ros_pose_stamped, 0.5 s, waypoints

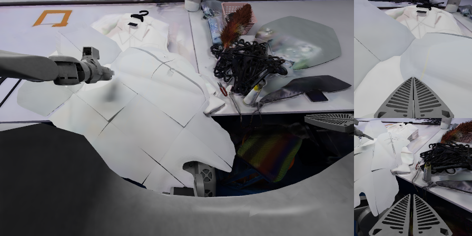R 140 -440 214, 54 48 -69, 58 -81 -10, 4. L 477 376 114, 72 1 -70, 1 -100 0, 0. Base. Head 0 60. Camera -110 26 653, 50 1 -87, 0 -100 -1
right_pose: {position: {x: 0.1405, y: -0.4398, z: 0.2135}, orientation: {x: -0.882, y: -0.262, z: -0.357, w: 0.165}}
right_gripper: {position: 0.0044}
left_pose: {position: {x: 0.4766, y: 0.3765, z: 0.1141}, orientation: {x: -0.922, y: -0.005, z: -0.388, w: 0.004}}
left_gripper: {position: 0.0000}
base: {forward: 0.0000, left: 0.0000, turn_left: 0.000}
head: {pan: 0.000, tilt: 1.043}

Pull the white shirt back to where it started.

right_pose: {position: {x: 0.0798, y: -0.4241, z: 0.1723}, orientation: {x: -0.893, y: -0.107, z: -0.371, w: 0.232}}
right_gripper: {position: 0.0235}
left_pose: {position: {x: 0.4737, y: 0.3764, z: 0.1109}, orientation: {x: -0.924, y: -0.005, z: -0.383, w: 0.003}}
base: {forward: 0.0001, left: 0.0000, turn_left: 0.000}
head: {pan: 0.000, tilt: 1.041}
